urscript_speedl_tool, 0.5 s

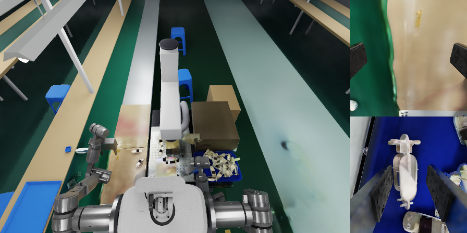R 192 1230 494, 27 93 26, 87 -35 34, 37. L -487 1152 575, -1 100 -3, 100 1 3, 94. Camera 1262, 0 78 63, 100 0 0

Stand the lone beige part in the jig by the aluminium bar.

speedl(in_tool([0.000, 0.000, 0.007, 0.00, -0.01, 0.00]), a=5) # right
rq_move(157) # right
speedl(in_tool([0.000, 0.000, 0.000, 0.00, 0.00, 0.00]), a=5) # left
rq_move(1) # left
